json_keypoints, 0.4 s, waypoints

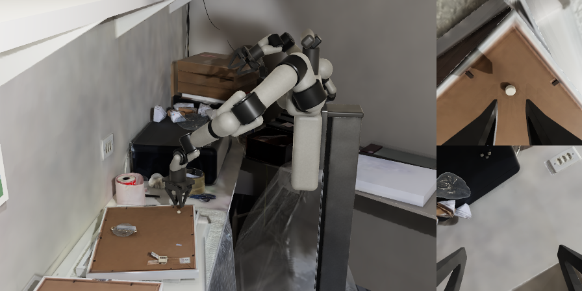R 279 -253 482, 78 4 -62, 29 86 43, 90. L 417 196 94, 0 0 -100, -87 49 0, 27. Camera 31 1790 905, 14 -93 -34, -99 -15 0
{"right": {"points": [184.7, -258.1, 556.4, 262.6, -299.8, 458.5, 294.5, -206.0, 505.1]}, "left": {"points": [417.5, 196.0, 213.6, 396.9, 207.8, 93.6, 437.9, 184.8, 93.5]}}

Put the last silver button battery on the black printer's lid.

{"left": {"points": [416.5, 194.3, 188.5, 396.1, 206.6, 68.5, 437.7, 183.2, 68.5]}}
